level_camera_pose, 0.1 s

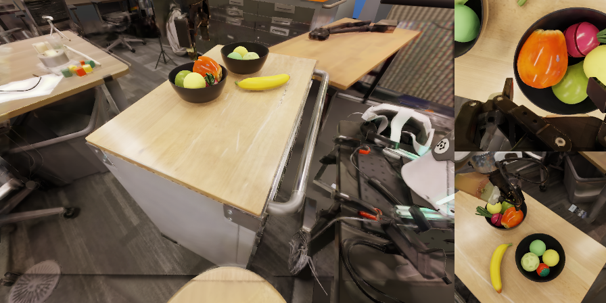R -77 185 543, 6 98 20, -28 21 -94, 87. Camera 305, -1 74 67, 100 2 0
R481546386506598520472521406087

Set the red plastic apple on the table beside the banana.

R481547386506598520472521406087
